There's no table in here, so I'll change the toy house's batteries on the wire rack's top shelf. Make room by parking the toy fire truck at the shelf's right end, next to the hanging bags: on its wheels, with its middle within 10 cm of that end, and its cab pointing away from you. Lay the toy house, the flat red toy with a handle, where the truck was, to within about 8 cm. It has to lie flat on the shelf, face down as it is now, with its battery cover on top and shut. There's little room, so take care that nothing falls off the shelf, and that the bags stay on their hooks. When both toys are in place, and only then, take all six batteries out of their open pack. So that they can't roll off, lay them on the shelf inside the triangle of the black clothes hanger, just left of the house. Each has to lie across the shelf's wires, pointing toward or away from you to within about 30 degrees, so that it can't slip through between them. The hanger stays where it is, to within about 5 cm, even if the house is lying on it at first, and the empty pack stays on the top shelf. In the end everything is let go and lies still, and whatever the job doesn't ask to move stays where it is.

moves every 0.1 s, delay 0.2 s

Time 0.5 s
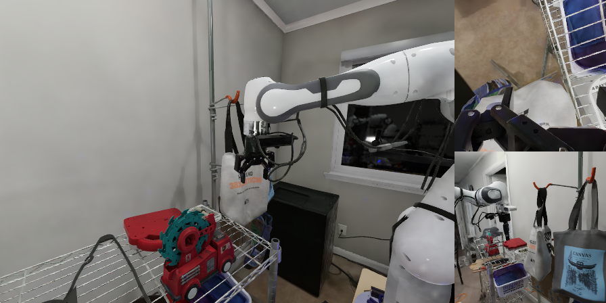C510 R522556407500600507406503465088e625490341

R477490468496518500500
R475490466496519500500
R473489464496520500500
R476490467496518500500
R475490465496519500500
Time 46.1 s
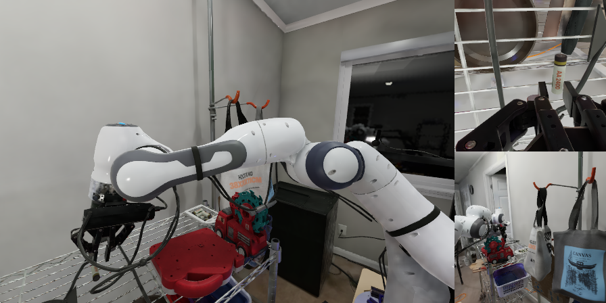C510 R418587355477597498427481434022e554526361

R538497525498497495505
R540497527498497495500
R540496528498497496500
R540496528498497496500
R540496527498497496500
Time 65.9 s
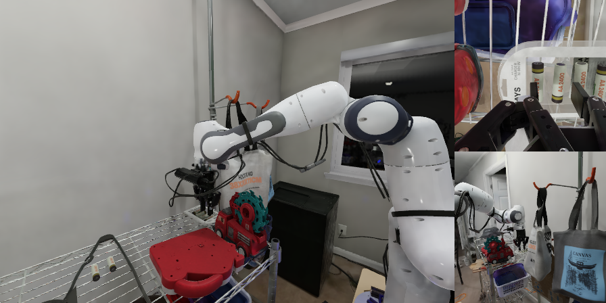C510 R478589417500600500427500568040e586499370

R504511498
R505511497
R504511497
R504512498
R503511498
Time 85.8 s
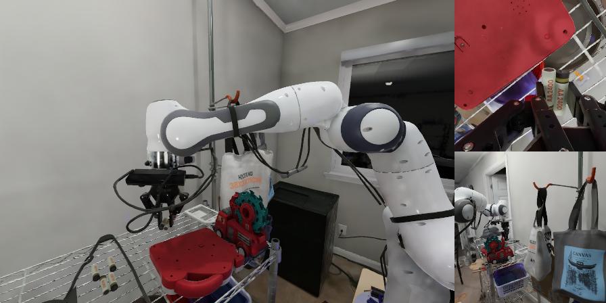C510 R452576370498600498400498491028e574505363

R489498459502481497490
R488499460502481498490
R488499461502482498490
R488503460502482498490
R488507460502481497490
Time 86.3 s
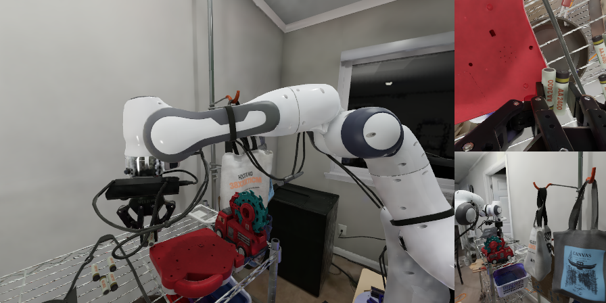C510 R448576355498600498405498469028e569508360

R488510462503482497490
R489519467503482498490
R490524473502483498490
R492525479502484498490
R492519487502488499490
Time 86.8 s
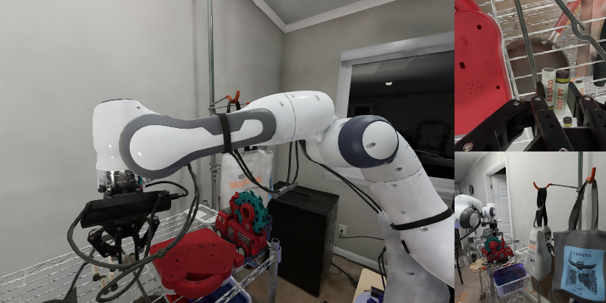C510 R444580339499600499415499447028e564513356

R492516494502492501490
R493514498502494501490
R495513500502495501490
R497512500502496501490
R498511500502497501490
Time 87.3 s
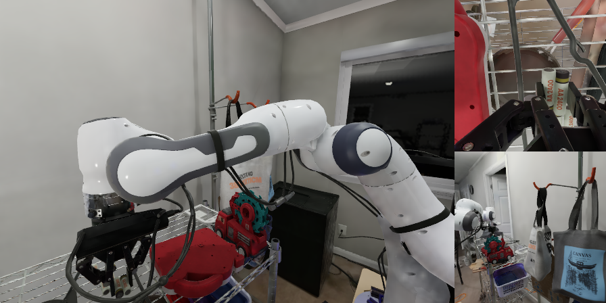C510 R442589334501600499423500436028e560517355

R500511500502497501490
R501511500502497501490
R501511500502498501490
R502509501502498501490
R502506502
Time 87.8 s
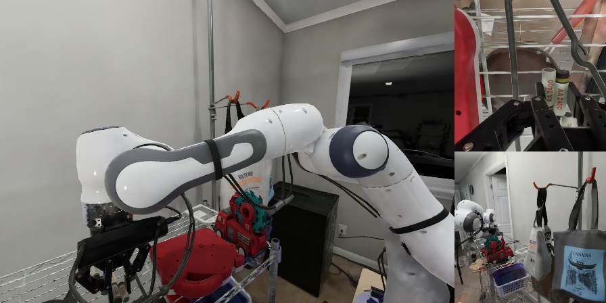C510 R441593333501600498425499434028e559518355

R502503502
R502501503
R502501503
R502501503
R503500502
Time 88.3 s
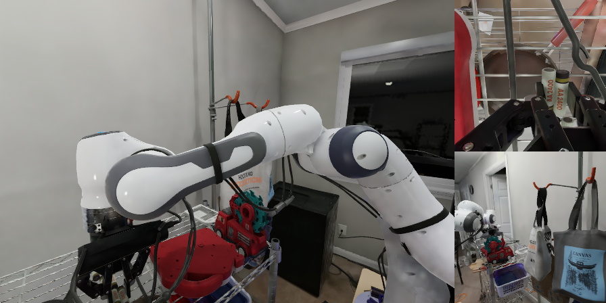C510 R441595333501600498426499433028e559518355

R503499502
R503498501
R503498501
R503498501
R502498501
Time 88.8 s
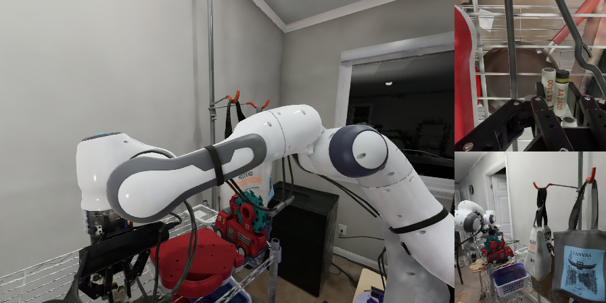C510 R441595333500600500427500432028e559518355

R501498500
hold
hold
hold
hold
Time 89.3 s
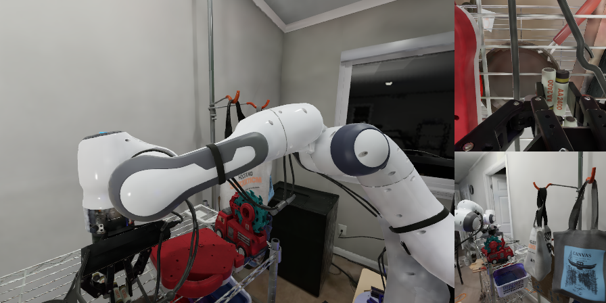C510 R441594334500600500427500432028e560517355

R500500500500500499514
R500500500500500499509
R500500500500500499509
hold
R500488500
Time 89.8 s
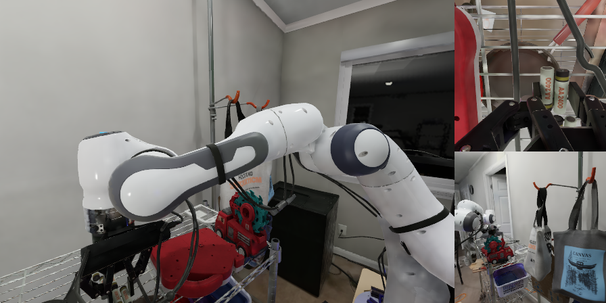C510 R441595334500600500426500432036e560517355

R500475500
R500454500
R501437499
R501434497
R500438496
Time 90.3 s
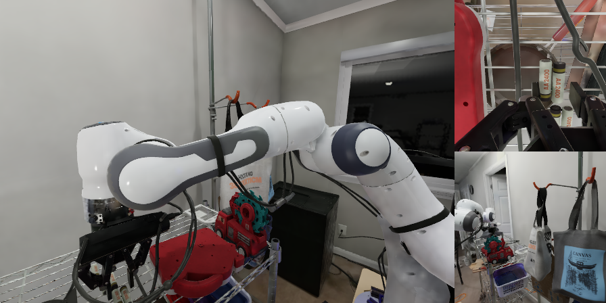C510 R441588334500600500426500433036e560517355

R500460496
R498482497
R496498498
R496506498
R496507498
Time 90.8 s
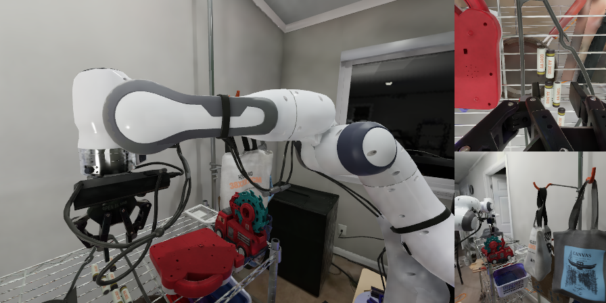C510 R442568334499600501425500434036e560517353

R497505498
R496502498
R496499499
R497497501
R499497501
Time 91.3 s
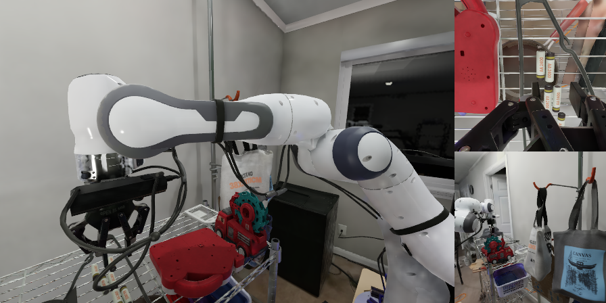C510 R442570333501600500426501433036e558519353

R500497501
hold
hold
hold
hold
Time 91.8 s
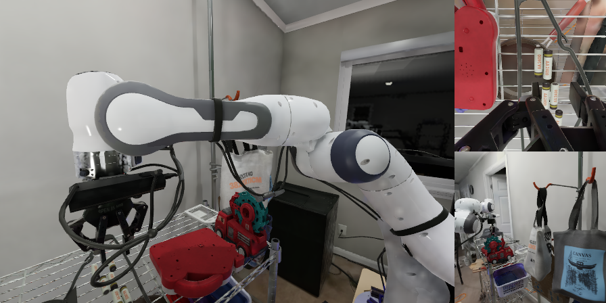C510 R441569334501600500426500432036e557520352

hold
hold
hold
hold
hold
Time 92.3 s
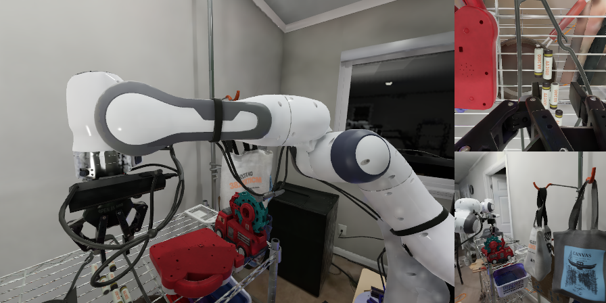C510 R441569334501600500426501432036e557520352

hold
hold
hold
hold
hold
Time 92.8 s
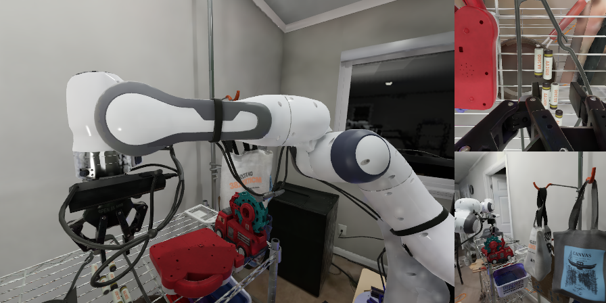C510 R441569334501600500426501432036e557520352

hold
hold
hold
hold
hold
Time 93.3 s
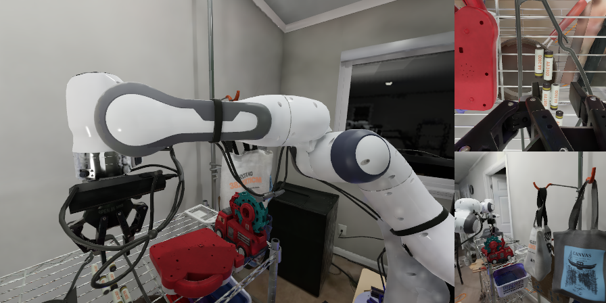C510 R441570333501600500426501432036e557520352

done
